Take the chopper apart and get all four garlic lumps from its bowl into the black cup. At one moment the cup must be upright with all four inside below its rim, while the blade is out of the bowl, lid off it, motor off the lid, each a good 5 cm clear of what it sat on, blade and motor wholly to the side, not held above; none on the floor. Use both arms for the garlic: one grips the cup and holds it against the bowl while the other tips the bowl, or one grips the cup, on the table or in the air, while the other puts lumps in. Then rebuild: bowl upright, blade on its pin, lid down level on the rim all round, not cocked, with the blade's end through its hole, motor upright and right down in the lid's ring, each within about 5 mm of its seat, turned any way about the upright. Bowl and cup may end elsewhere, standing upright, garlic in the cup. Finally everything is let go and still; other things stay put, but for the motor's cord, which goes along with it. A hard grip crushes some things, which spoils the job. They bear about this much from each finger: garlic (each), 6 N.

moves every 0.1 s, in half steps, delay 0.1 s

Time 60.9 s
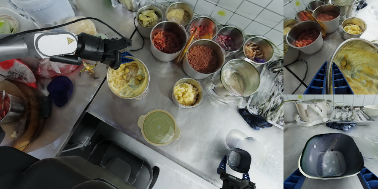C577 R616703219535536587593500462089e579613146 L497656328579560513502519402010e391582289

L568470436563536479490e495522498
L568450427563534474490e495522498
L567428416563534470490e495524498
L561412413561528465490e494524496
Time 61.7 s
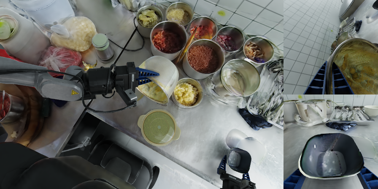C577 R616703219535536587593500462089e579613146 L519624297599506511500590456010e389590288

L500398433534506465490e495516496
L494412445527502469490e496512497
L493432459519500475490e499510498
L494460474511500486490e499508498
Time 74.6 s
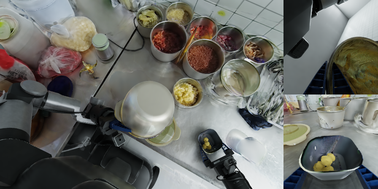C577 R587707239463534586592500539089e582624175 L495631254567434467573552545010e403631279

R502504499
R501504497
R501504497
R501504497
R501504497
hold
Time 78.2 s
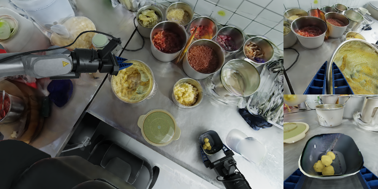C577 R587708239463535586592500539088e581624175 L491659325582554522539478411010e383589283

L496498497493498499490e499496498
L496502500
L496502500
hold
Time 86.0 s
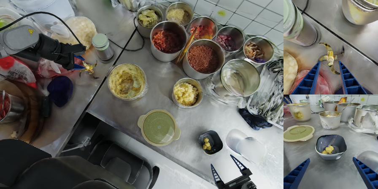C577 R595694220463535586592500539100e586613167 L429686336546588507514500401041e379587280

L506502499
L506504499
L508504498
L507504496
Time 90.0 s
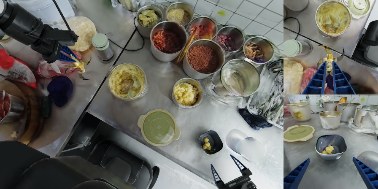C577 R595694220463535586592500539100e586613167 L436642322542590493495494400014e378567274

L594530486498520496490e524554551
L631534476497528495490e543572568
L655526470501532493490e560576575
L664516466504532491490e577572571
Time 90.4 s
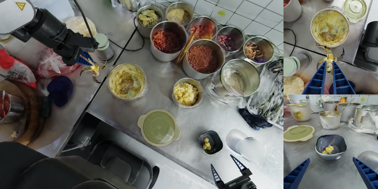C577 R595694220463535586592500539100e586613167 L459648319542590486479494402014e385577283

L655504461507530492490e581564562
L627496462505524493490e573548546
L583494473504516494490e549528526
L537498488501506497490e522512511
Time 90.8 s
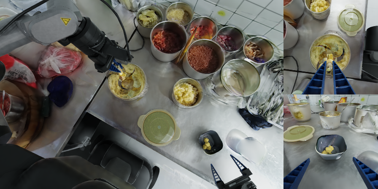C577 R595694220463535586592500539100e586613167 L484648312544588482463500407014e397587293

L510500497
L504500498
L504502495
L504502495
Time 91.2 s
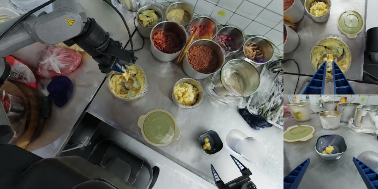C577 R595694220463535586592500539100e586613167 L485648312544588482463500407014e399588294

L505500497
L504500498
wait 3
L504538503e503518501
L507624505e509562500
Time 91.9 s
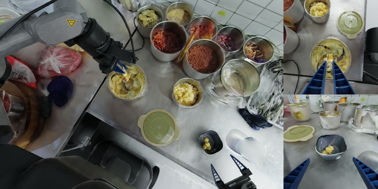C577 R595694220463535586592500539100e586613167 L486650313544588483463501407014e400592294

L501694493e510596493
L493670477497500504490e504584487
L493580481e500540491
L499516494
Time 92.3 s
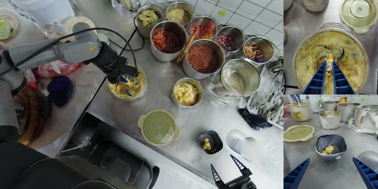C577 R595694220463535586592500539100e586613167 L486679311543589483462500407014e401603293

hold
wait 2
L500504500
L500508500
L499510498
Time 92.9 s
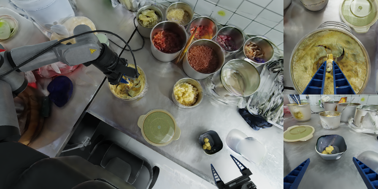C577 R595694220463535586592500539100e586613167 L486679311544588483462501407014e401604293

L497508499
L497508499
L497510499
L497510499
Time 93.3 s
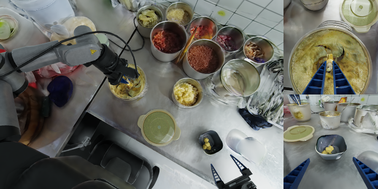C577 R595694220463535586592500539100e586613167 L486680311544588483462501407014e401604292

L497510499
L499510498
L499510498
L499510498
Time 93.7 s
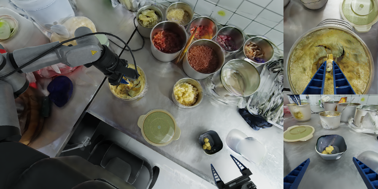C577 R595694220463535586592500539100e586613167 L486682311543588483462501407014e401605292

L499508498
L499506498
L497504499
L497504499
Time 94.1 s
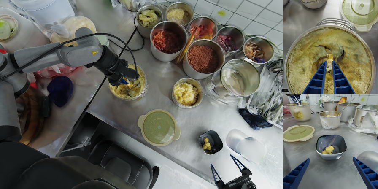C577 R595694220463535586592500539100e586613167 L486683311543588483462501407014e402606292

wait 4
L500506500e500504500
L500518500e504508498
L500522500e504508498
L499514498e502504499
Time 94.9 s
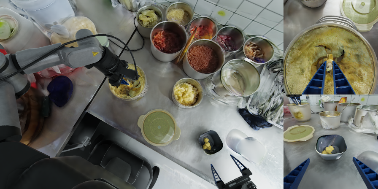C577 R595694220463535586592500539100e586613167 L486686311543588483463500407014e402606292

L499504498
hold
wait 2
L500500500500500500529
L500500500500500500529
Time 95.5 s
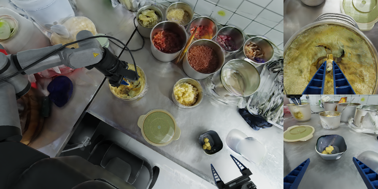C577 R595694220463535586592500539100e586613167 L486686311543588483463500407020e402607292

L500500500500500500522
hold
hold
hold
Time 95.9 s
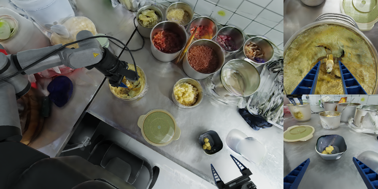C577 R595694220463535586592500539100e586613167 L486686311543588483462500407041e401604293

L505436506e495470507
L505320506e486414512
L499286512e479396508
L498380510507500496500e485442501
L496472505
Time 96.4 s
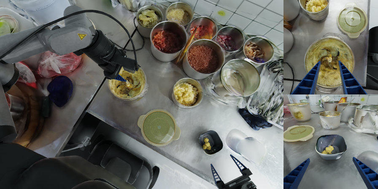C577 R595694220463535586592500539100e586613167 L487656311544588482462500407041e400594294

L496498505
L496498505
L496498505
L497498504
hold
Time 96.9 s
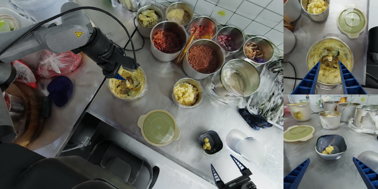C577 R595694220463535586592500539100e586613167 L486656311544588483463500407041e400593294

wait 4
L511510495499500503500e512506505
L543534474496502506500e541522515
L585560441496506509500e578540525
L609570415499508512500e604546523
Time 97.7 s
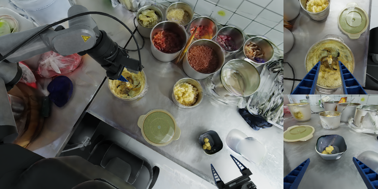C577 R595694220463535586592500539100e586613167 L493663307540590482464498407041e407596296

L611566405503510510500e612542517
L598552410504512507500e601532509
L564532436505510504500e571518502
L529510469503506501500e531506500
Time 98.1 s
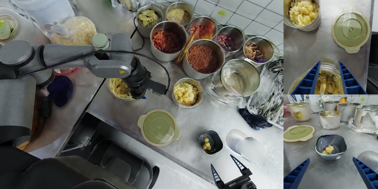C577 R595694220463535586592500539100e586613167 L511673292533593483459498409041e423602298

L508502489
L505500493
L505500493
L505500493
L505500493
L504500495
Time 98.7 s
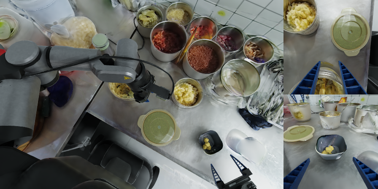C577 R595694220463535586592500539100e586613167 L512674290533593483458498409041e426603298

hold
hold
hold
L509512491499498503500e513506498
L527540469499496507500e545518495
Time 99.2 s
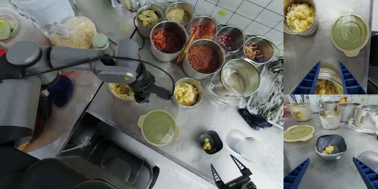C577 R595694220463535586592500539100e586613167 L513674290533593483459498409041e430604298

L547568438502496513500e579530487
L558586416506496517500e604536476
L557584410510498515500e609532467
L545568421510502511500e590524465
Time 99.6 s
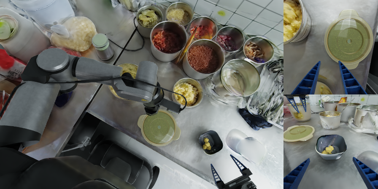C577 R595694220463535586592500539100e586613167 L524690275524596488463497407041e444609295

L528542450508502507500e559514475
L511518481e525506487
L502504499
hold
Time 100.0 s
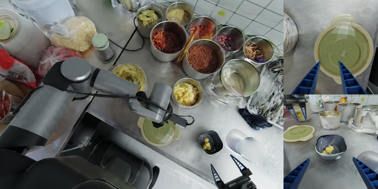C577 R595694220463535586592500539100e586613167 L527696269521597491462500407041e454613290

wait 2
L504522500e507510492
L515564495e520530477
L515578490e522536473
L503544492e512522483
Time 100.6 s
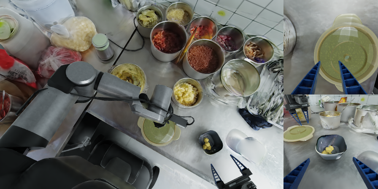C577 R595694220463535586592500539100e586613167 L530705268521597491462500407041e456615288

L499510498
hold
hold
hold
L500500500500500500460
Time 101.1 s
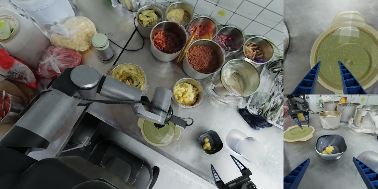C577 R595694220463535586592500539100e586613167 L530706268521597491463500407041e457617287

L500500500500500500460
L500500500500500500473
L500500500500500500493
hold
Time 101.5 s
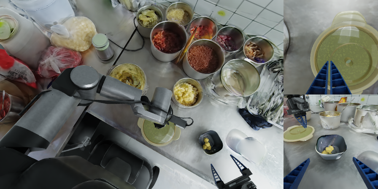C577 R595694220463535586592500539100e586613167 L530706268521597491463500407004e457617287

hold
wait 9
L498476510e494488510
L495410534496504497497e476454532
L487332563496510493497e452412556
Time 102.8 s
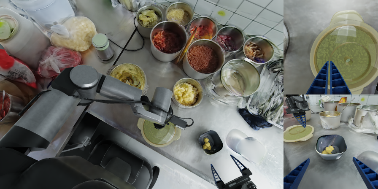C577 R595694220463535586592500539100e586613167 L529699268520597488460497408003e454612290

L478286572501514488497e438386559
L471294549503518487497e439392542
L474356529504516491497e454424524
L488438515504506495497e478466509
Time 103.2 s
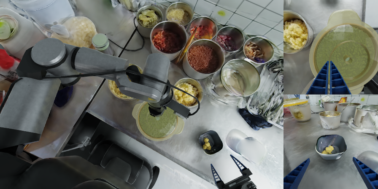C577 R595694220463535586592500539100e586613167 L524662278525596486449500414003e446597297

L497486508
L498498505
L499498507
L499498507
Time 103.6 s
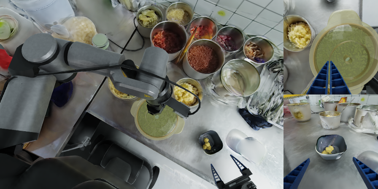C577 R595694220463535586592500539100e586613167 L523661278525596486449501414003e444594298

L499498507
L498498505
L499498503
hold
hold
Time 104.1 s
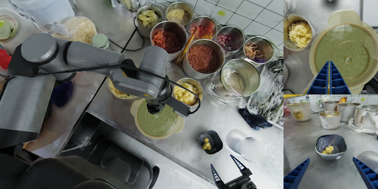C577 R595694220463535586592500539100e586613167 L523660278525596487449502414003e442593299

hold
L489502522e486500503
L461510578500494500497e453502508
L421520641503484501497e416502511
L381524677506478504497e392498508
L357522674507480505497e390492500
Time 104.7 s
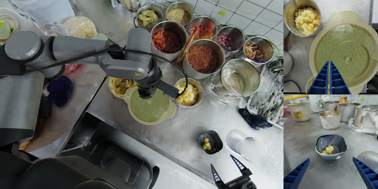C577 R595694220463535586592500539100e586613167 L509663303525596491455504411003e430593299

L360518643505482504497e404490493
L403510587504488503497e437494492
L459504534501494502497e475498495
L494502505
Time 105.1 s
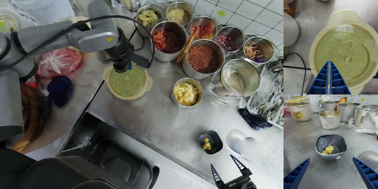C577 R595694220463535586592500539100e586613167 L489665323523597496462505407003e416591299

hold
hold
hold
L502508499497500504497
L502516499496500506497
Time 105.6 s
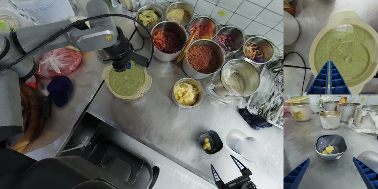C577 R595694220463535586592500539100e586613167 L488666324522597496463504407003e416592299

L507520496
L505520497
L504520495e505490502
L502520495e505486502
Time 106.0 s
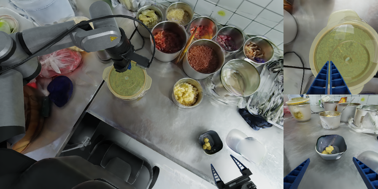C577 R595694220463535586592500539100e586613167 L489670323521598494463503407003e418592299

L499508503
L496502502
L497500495
L496502493
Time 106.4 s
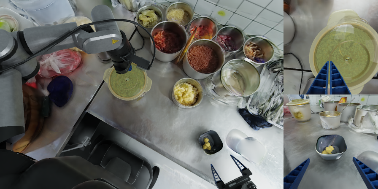C577 R595694220463535586592500539100e586613167 L489671322521598495462503407003e418591299

L495504494
L495506496498500501498
L497510499495500503497e510492502
L500512500495500503497e514492502
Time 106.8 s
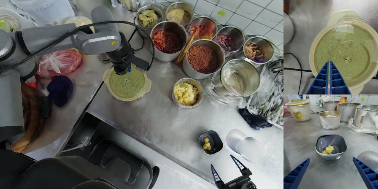C577 R595694220463535586592500539100e586613167 L488672322520598493463501407003e418591299

L504508498
L504508495496500500497
L504510495494500501498
L504510495
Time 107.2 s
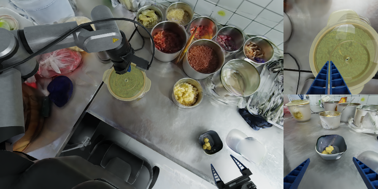C577 R595694220463535586592500539100e586613167 L488673323519598491463499407003e420590300

L504510495495502503497
L503508496
L504508495e513492503
L504508495496502502498e514492502
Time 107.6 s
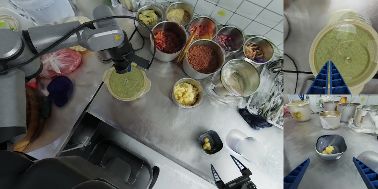C577 R595694220463535586592500539100e586613167 L488675322518598488463496407003e422591300

L503508501
L504510498496500502498
L503506496
L503504496
